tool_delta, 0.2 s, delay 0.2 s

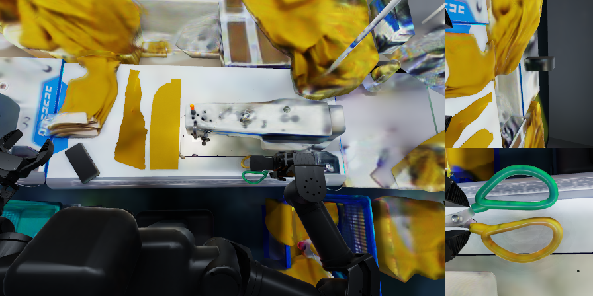R 259 878 117, 0 100 3, 3 -3 100, 28. L -534 736 207, 27 29 92, 96 -2 -27, 94. Camera 930, 7 97 22, 100 -7 0

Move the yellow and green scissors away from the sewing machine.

R502500487499500500472
